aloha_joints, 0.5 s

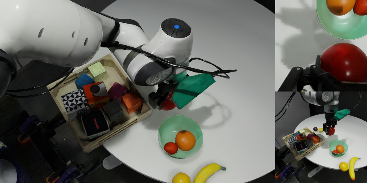R joints -22 23 6 -117 -8 141 -97, 572 -177 153, 0 -5 -100, -100 4 0, 75. Camera 219 -434 986, 32 37 -87, 75 -66 0
[-0.387, 0.403, 0.101, -2.047, -0.138, 2.461, -1.700, 0.85]

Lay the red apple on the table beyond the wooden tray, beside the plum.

[-0.239, 0.449, 0.106, -1.985, -0.142, 2.428, -1.386, 0.40]
